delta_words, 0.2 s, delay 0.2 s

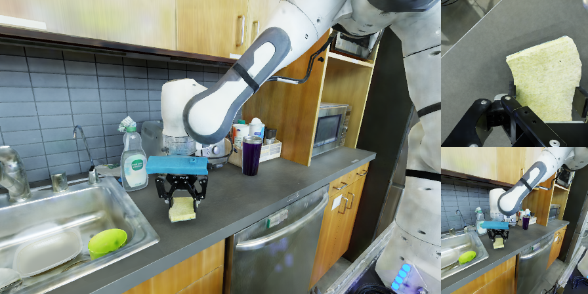R -92 337 528, 3 100 0, -100 3 3, 62. Camera 494, 1 28 96, 100 -4 0

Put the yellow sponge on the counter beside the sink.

R right 15 down 10 near 5 ccw 2 tipleft 2 close 40
